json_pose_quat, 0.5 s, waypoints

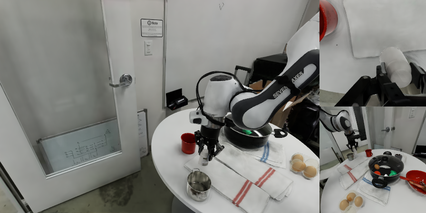R 609 271 122, -2 3 -100, -100 1 2, 37. Camera 329 717 612, 72 -52 -46, -58 -81 1
{"arm": {"position": [0.609, 0.271, 0.122], "rotation": [0.003, -0.702, 0.712, 0.016], "gripper": 0.037}}

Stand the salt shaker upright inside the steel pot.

{"arm": {"position": [0.566, 0.347, 0.140], "rotation": [-0.003, -0.704, 0.710, -0.001], "gripper": 0.000}}
